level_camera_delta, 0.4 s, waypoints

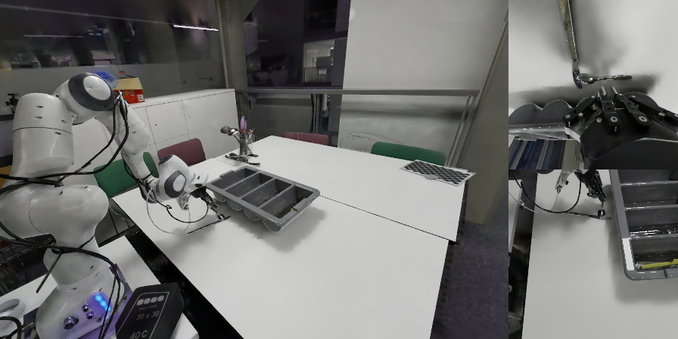R -239 602 898, 42 87 27, -55 1 84, 15. Camera 650, -3 42 91, 100 7 0

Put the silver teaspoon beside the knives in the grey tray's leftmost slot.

R505502504500499498501
